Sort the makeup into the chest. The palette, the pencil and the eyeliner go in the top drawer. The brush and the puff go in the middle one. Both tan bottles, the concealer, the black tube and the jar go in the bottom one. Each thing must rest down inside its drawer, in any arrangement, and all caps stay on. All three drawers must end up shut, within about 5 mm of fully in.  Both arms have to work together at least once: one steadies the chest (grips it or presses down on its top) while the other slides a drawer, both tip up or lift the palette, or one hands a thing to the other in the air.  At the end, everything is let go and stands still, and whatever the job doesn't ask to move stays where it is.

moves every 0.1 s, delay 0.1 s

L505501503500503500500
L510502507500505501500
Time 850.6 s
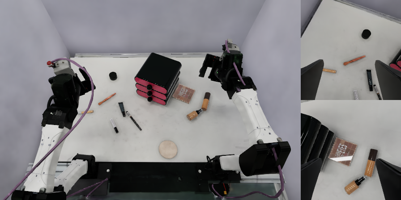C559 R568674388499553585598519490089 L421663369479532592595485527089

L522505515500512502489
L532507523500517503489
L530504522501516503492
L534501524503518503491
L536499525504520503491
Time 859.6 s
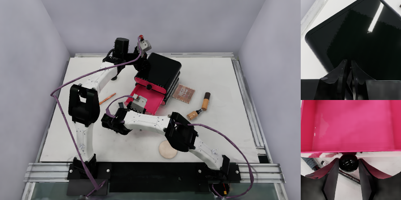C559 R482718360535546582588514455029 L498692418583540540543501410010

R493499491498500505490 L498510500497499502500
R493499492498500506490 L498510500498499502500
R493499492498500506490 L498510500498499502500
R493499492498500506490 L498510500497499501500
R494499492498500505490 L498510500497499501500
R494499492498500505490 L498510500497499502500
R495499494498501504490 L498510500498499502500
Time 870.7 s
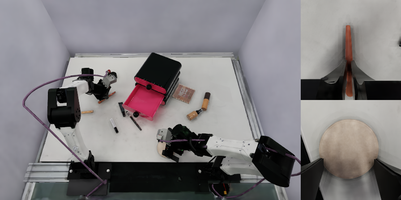C559 R520740316439577518526499597078 L434740397547580538563500422009

R503476502498500497490 L505476490497500501492
R499462506 L507463489497500501492
R494455509 L509453491
R491454511502500504490 L508446497
R494468508502499503490 L504450505503499500492
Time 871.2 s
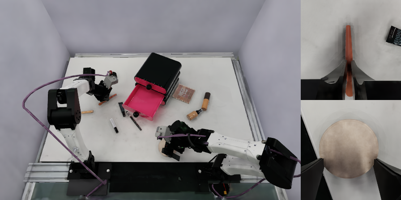C559 R521732316444581515527500596078 L436737392546582532562496421009

R497480505502499503490 L501460505504499500492
R497487504502498503490 L500470504503499500492
R494487505503498505490 L500475503503499500492
R492485507504498506490 L500474505504499500492
R490485508504498507490 L500474507505499499492
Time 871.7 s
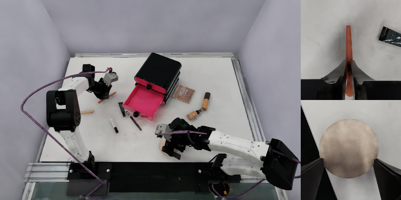C559 R522730316446583514528501596078 L437732392546583531562495422009

R490485507504498506490 L501475507505500499492
R491488505503498505490 L501480506505500499492
R493492503502499504490 L501490503
R495497501
R497499501 L501504499
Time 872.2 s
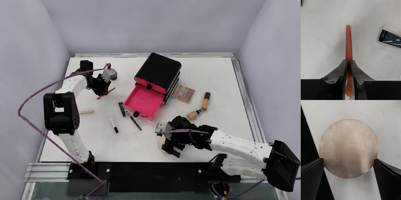C559 R520726317443580516526500596078 L437725394546581537563500422009

R498500501 L501505499
L501504499
L501504499
L501504499
R501502499 L500504499
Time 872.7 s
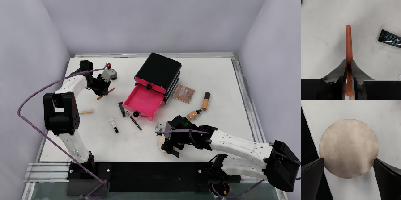C559 R519725318441579517526499597078 L437725394546581536563500422009

R502502499 L500504500
R502502499 L500504500
R502502499 L500504500
R502502499 L500504500
R501502499 L500504500
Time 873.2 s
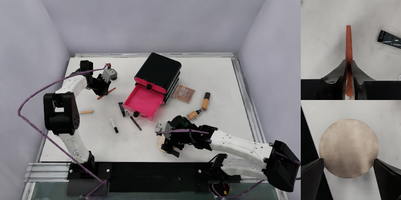C559 R519725318441579517526499597078 L437725394547581536562499422009

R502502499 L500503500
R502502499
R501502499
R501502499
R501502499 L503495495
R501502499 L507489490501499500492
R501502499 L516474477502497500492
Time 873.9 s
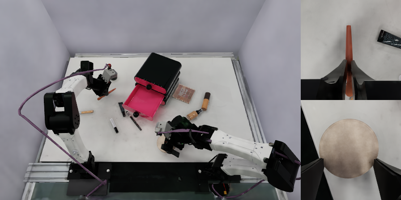C559 R519725318441579517526499597078 L437726394547581535562498422009

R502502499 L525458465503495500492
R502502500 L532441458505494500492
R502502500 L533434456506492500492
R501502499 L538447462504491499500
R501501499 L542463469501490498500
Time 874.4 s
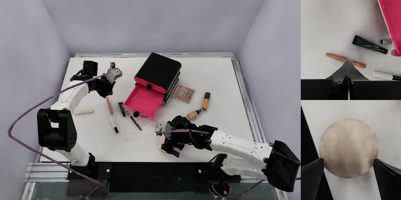C559 R519726318441579517526499596078 L449708383548576543564503423000

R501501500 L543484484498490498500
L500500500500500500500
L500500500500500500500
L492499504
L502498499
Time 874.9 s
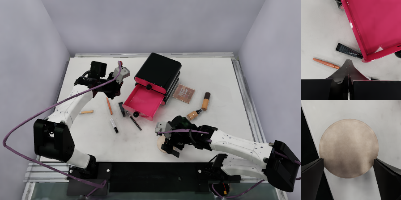C559 R519726318441579517527499596078 L459701378550575544565500424000

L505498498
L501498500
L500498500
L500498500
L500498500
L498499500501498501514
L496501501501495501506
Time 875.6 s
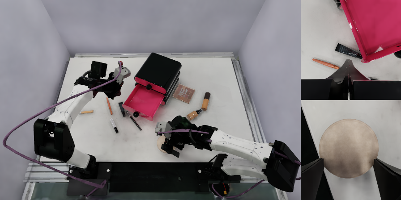C559 R519726318441579517527499596078 L460701377551575543564500424000

R499495504 L491505501500488501507
R498489508500501499490 L486510502500482501500
R495477517500503499490 L484512501499479501506
R489463525501504500490 L483510503500477501505
R485455528502504502490 L485506506501478500500
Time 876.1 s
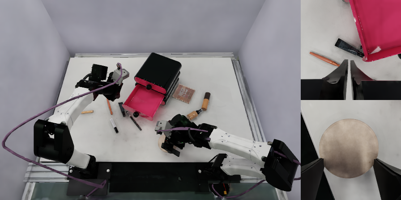C559 R520725320444581517529501596078 L457705376544577547573499432008

R486455528502504501490 L485506506502478500506
R490459526501504500490 L485506505502479500505
R491459527500505499490 L485506505502479501500
R494469520501503499490 L488502505502483500500
R492471522501503499490 L488503505502482500505
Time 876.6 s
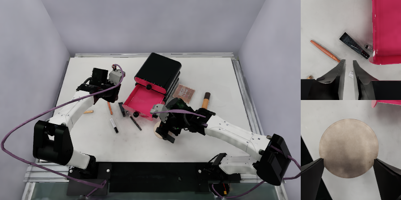C559 R515710331444580522537500593078 L453709377532578553586499449015

R490474525500503499490 L486505504502481500505
R488473530501504499490 L485507503501480501500
R484475537502504501490 L484508503501479501506
R482480538502503501490 L483507504502478501505
R483484536502502501490 L484508504501478501500
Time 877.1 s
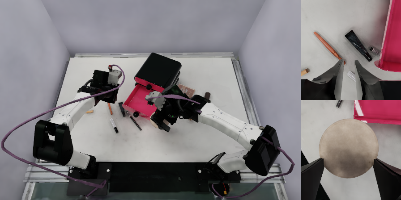C559 R511703341447581524542501591078 L450712377522579557594499466022

R480490538502502501490 L483509503501478501505
R479494539503501502490 L484509504501478501505
R476495542503501502490 L483512504500478501500
R474499544504501503490 L482515503500478501506
R472499546505501504490 L482517503499477502505
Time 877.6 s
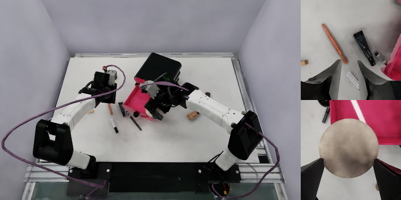C559 R505705355450583525546501589078 L446714378509580560599499487029

R472498544505500505490 L481517502499477502500
R477505536506500505490 L481517502499476502505
R482510527506499506490 L481516502499477502505
R486514518506499505490 L481515501499478502500
R489511513505498504490 L484512500500483502500
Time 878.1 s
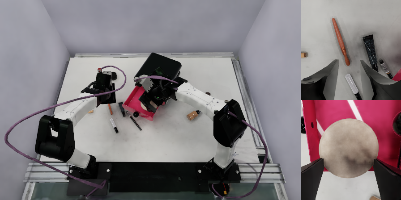C559 R498711366450582527549501587078 L442719378496581558600499509038

R491513510504498503490 L485510500500484503506
R493511508503498503490 L485509500500486503506
R494511506503499503490 L485510500500486503500
R494509506503499503490 L486510500499488503500
R494508506503499503490 L487509499499489503500
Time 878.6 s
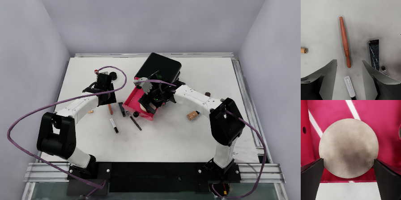C559 R498717367449582528548500588078 L440721379488581557598499522043

R494507506503499503490 L487508499499489503500
R494507506503499503490 L487507499499489503500
R494507506502499503490 L486507499500490503500
R495505506502499503490 L487506499499491503500
R495502506502499502490 L488505499499492504500
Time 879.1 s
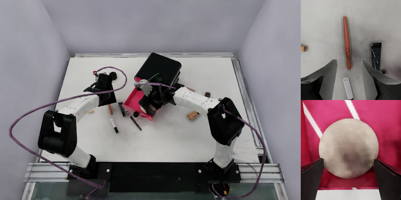C559 R497721368449581528548500588078 L439723379485582555596499528043

R495499505502499502490 L489505499499494504500
R495498504502499502490 L489504499499495504500
R495498504502499502490 L489502499500495504500
R495498504502499502490 L490502499500495504500
R496498504502499502490 L492502499500496503500
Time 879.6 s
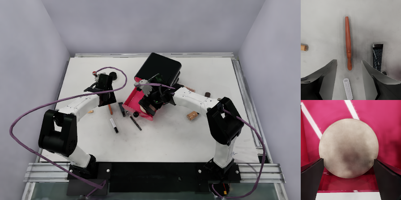C559 R497721368449581529549500587078 L438724379482582555595500531043

R497499503 L494503498499497502500
R498499501 L496502498
L498502498
L499501498
hold
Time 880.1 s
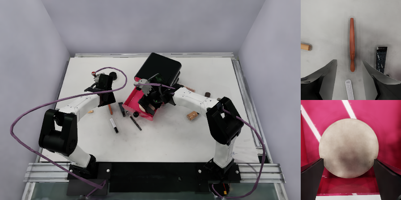C559 R496721369447579530548499588078 L436724379479581554594502534043

hold
hold
hold
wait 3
R500499500500500500514 L500508503
R500499500500500500512 L500517505
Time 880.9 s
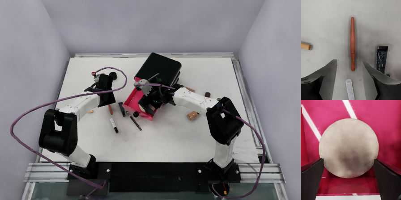C559 R496721369447580529548499588078 L436724378478582554594503534043

R500499500500500500510 L500530509
L500539513
R505491497 L500534515
R511483495 L500525516505501499500
R512469494 L501513515506501498500
